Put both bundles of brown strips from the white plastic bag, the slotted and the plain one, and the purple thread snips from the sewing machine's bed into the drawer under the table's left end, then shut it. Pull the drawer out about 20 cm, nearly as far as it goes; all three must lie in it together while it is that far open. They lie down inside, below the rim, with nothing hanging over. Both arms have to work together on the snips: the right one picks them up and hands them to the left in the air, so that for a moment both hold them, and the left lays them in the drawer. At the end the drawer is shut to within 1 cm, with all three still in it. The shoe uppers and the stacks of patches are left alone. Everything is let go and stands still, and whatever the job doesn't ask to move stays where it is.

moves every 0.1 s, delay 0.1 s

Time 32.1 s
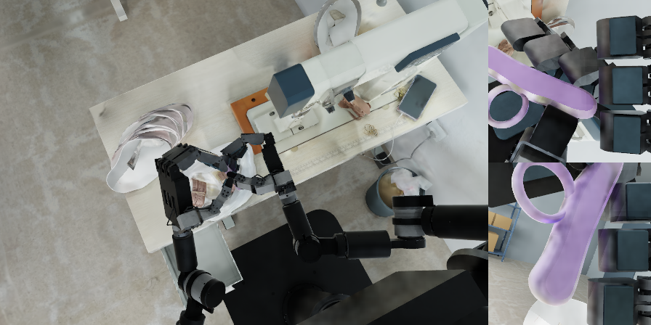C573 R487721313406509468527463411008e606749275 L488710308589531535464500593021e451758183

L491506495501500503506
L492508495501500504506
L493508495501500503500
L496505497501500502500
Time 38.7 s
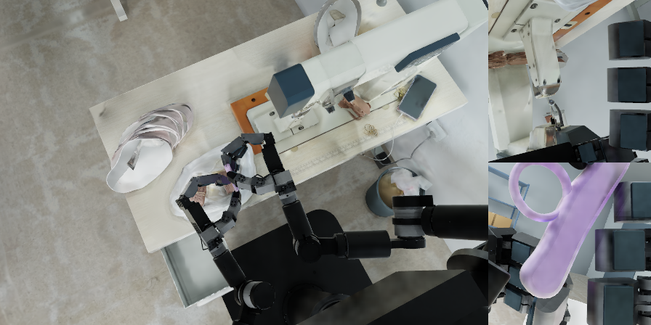C573 R487721313406509468527463411008e606749275 L491743308581504558444535575034e482752176

L502499501
L502499501
L502500501
L502500501e495502503
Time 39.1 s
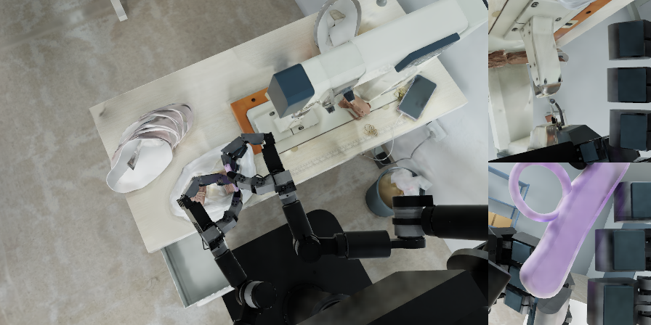C573 R487721313406509468527463411008e606749275 L492743308581504558444535575034e482752177

L502500501e494502503
L502499501
L502499501
hold
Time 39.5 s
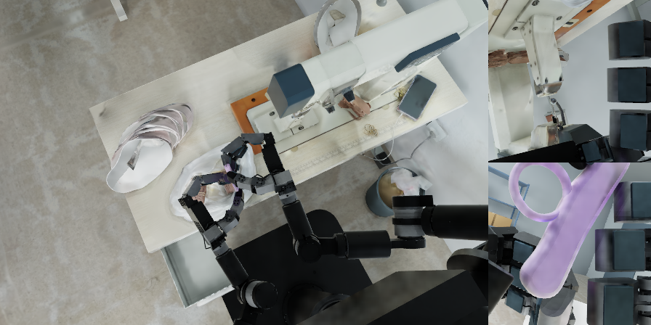C573 R487721313406509468527463411008e606749275 L492742308581504558445535575034e481752177

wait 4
L500498501500500499505
L500496502500500499505
L500495502
L499494502
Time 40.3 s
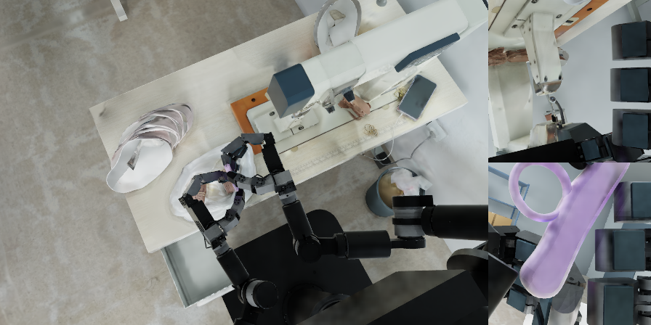C573 R487721313406509468527463411008e606749275 L493741309581504558445536575038e482752178

L500495501
L500496501
L500496501
L499496500
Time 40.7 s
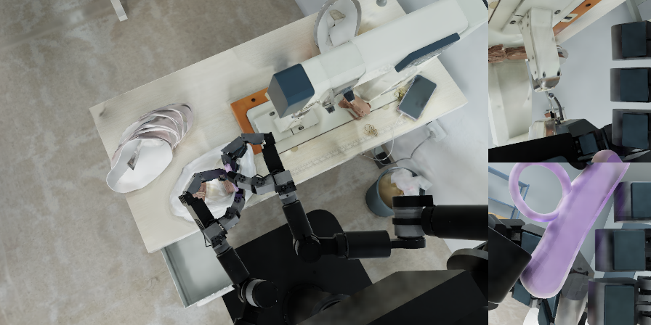C573 R487721313406509468527463411008e606749275 L493739309581504558445536575038e482752178

L499498500e494502501
Le494502502
hold
hold
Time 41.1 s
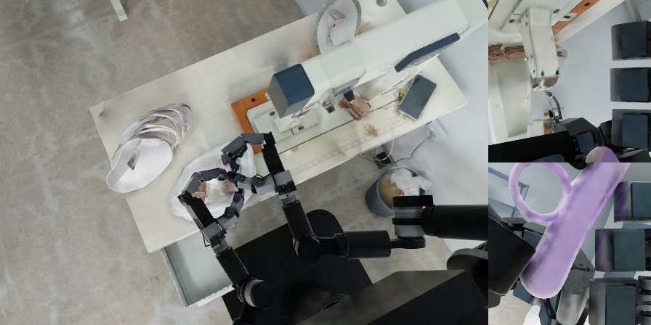C573 R487721313406509468527463411008e606749275 L492739309581504558445536575038e481752178

hold
L500499500
L500497500
L500497500500500500494
L500497501500500500494
L501498501500500500493
